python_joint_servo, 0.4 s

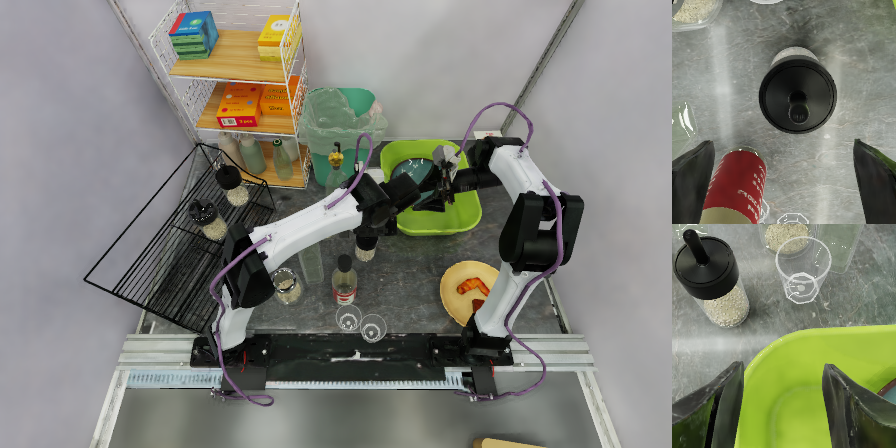R joints -6 114 94 -83 -69 -102, 357 -182 180, 1 94 -33, 100 -1 -1, 46. L joints -59 118 115 -73 -27 -58, 267 -41 173, 51 3 -86, 4 -100 -1, 82. Camera -114 17 859, 50 2 -86, 0 -100 -2
right.servo_j([-0.098, 1.985, 1.644, -1.452, -1.207, -1.781])
right.gripper.move(0.046)
left.servo_j([-1.032, 2.060, 2.011, -1.277, -0.478, -1.006])
left.gripper.move(0.082)

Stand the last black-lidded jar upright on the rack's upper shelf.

right.servo_j([-0.098, 1.980, 1.646, -1.443, -1.201, -1.779])
left.servo_j([-1.059, 2.086, 2.045, -1.287, -0.509, -1.043])
left.gripper.move(0.083)
